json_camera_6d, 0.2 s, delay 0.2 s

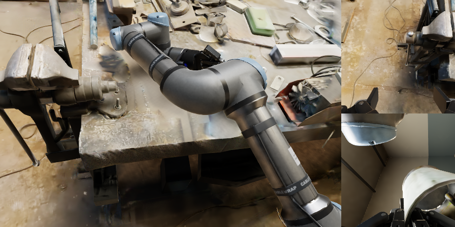R 198 -165 826, 87 23 -43, 17 69 71, 5. L -480 7 319, -24 13 96, 95 -19 26, 87. Camera 699, 14 -57 -81
{"right": {"position": [0.198, -0.165, 0.826], "rotation": [-0.462, 0.688, -0.560, 0.168, 0.688, 0.706], "gripper": 0.005}, "left": {"position": [-0.480, 0.007, 0.319], "rotation": [-0.216, -0.973, 0.083, 0.948, -0.188, 0.258], "gripper": 0.087}}

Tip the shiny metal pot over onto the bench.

{"right": {"position": [0.198, -0.179, 0.809], "rotation": [-0.467, 0.680, -0.565, 0.243, 0.714, 0.657], "gripper": 0.000}, "left": {"position": [-0.480, 0.007, 0.319], "rotation": [-0.216, -0.973, 0.083, 0.948, -0.188, 0.258], "gripper": 0.087}}
